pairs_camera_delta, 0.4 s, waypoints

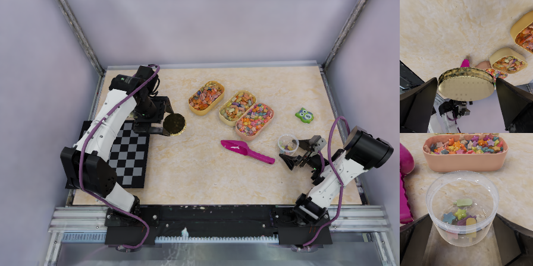R 368 63 1009, -69 -58 42, 72 -62 32, 85. L -117 -36 874, 18 37 91, 10 -93 35, 83. Camera 953, -4 -49 -87

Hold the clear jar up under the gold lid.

R: position x=-3 y=-9 z=+10 rotation rx=-0.6 ry=+0.5 rz=+0.1 grip=+1 | L: position x=+0 y=+0 z=+0 grip=-11
